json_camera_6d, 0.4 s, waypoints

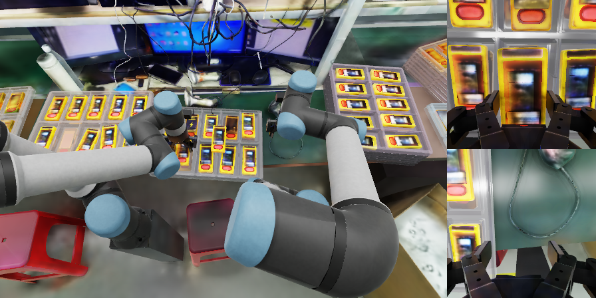R 227 -55 922, 0 47 88, 100 5 -3, 68. L -165 -1 952, 1 48 88, 100 4 -3, 55. Camera 925, 0 -48 -88
{"right": {"position": [0.227, -0.055, 0.922], "rotation": [0.057, -0.879, 0.473, 0.998, 0.048, -0.031], "gripper": 0.068}, "left": {"position": [-0.165, -0.001, 0.952], "rotation": [0.052, -0.877, 0.477, 0.999, 0.043, -0.030], "gripper": 0.055}}

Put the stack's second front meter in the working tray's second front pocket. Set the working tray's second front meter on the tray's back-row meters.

{"right": {"position": [0.227, -0.055, 0.922], "rotation": [0.057, -0.879, 0.473, 0.998, 0.048, -0.031], "gripper": 0.068}, "left": {"position": [-0.165, 0.017, 0.982], "rotation": [0.059, -0.877, 0.478, 0.998, 0.049, -0.032], "gripper": 0.044}}
